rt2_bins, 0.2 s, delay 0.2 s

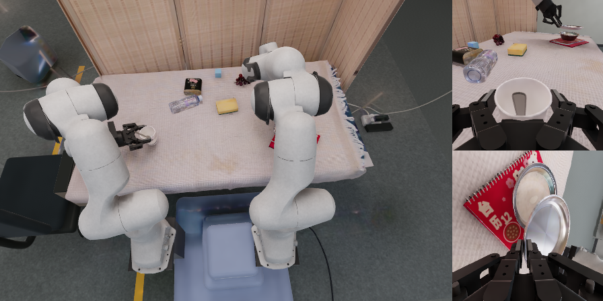R 500 -327 116, -63 -23 -74, -68 -29 67, 6. L 447 313 80, 37 -89 -27, -92 -38 0, 68. Camera -193 -47 1116, 46 -1 -89, -3 -100 0

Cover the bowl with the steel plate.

0 127 127 126 128 128 130 255 128 128 128 128 128 128 51
